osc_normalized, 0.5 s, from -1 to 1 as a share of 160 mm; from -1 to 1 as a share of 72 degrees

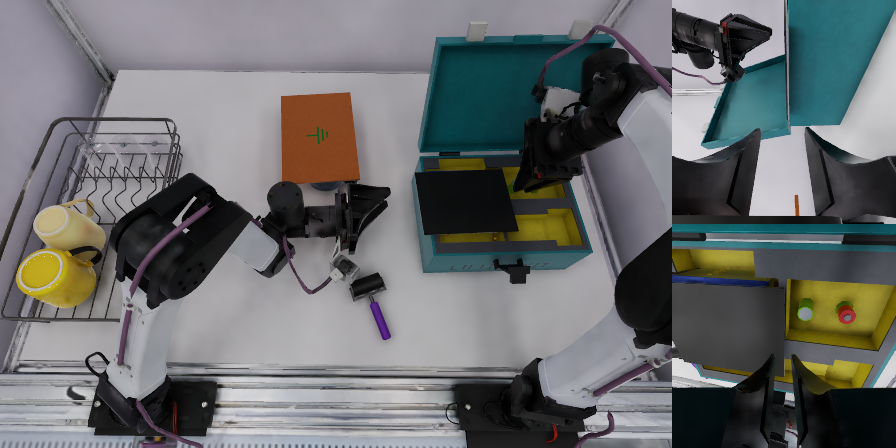R 358 -328 140, 24 20 -95, 5 -98 -19, 16. L 340 -84 102, 5 -100 0, 2 0 -100, 43. Camera -1 0 728, 43 0 -90, 1 -100 0

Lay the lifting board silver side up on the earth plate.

[0.000, 0.000, 0.000, 0.000, 0.000, 0.000, 0.63, -0.002, -0.003, 0.002, -0.007, 0.002, 0.004, -0.01]
